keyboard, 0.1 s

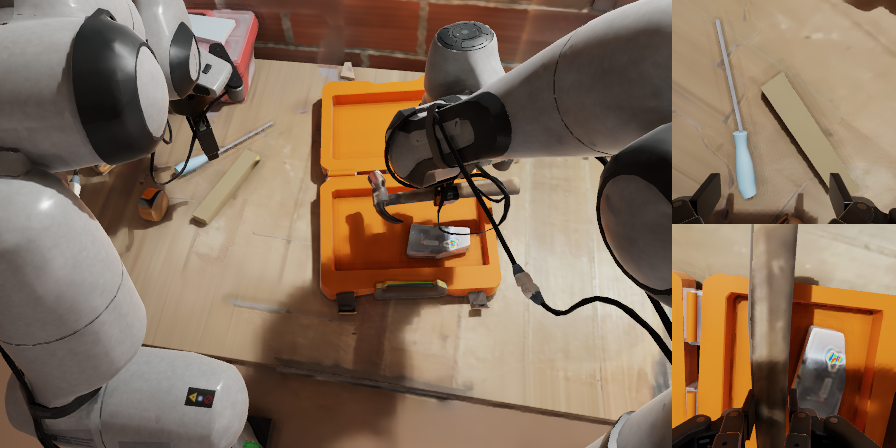R 119 808 557, -1 100 2, 9 2 -100, 30. L -317 802 697, -3 100 2, 44 3 -90, 90. Camera 915, -7 85 53, 100 8 0

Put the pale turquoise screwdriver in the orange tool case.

R> a6 x30 L> a6 w3
